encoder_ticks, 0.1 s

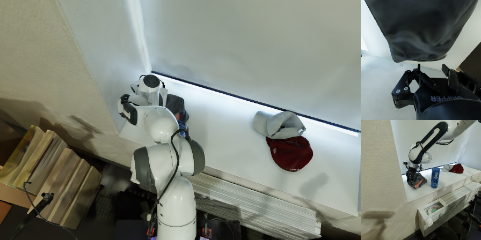R joints 3 45 13 -92 9 146 -79, 709 215 76, 12 26 -96, -99 12 -9, 71. Camera 35 1 1278, 46 0 -89, 2 -100 1
2084,2555,2194,1005,2146,3711,1145,71

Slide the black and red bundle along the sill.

2109,2624,2163,1085,2131,3695,1191,70
